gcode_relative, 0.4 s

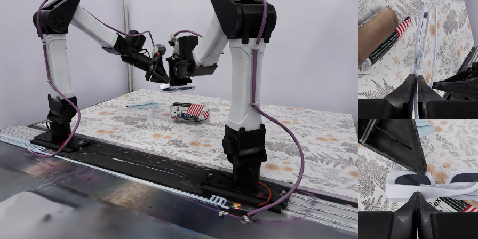R 315 62 172, 63 74 -24, 76 -65 -2, 0. L 353 99 166, 42 -81 -41, -37 -57 74, 4. Camera -578 -427 383, 84 43 -33, 46 -89 0

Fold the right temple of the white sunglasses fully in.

T1 G91 G1 X4.2 Y1.7 Z-9.0 A0.0 B0.1 C-0.2 S0.2
T2 G91 G1 X-0.1 Y-0.4 Z0.7 A-0.2 B-0.1 C0.2 S0.0
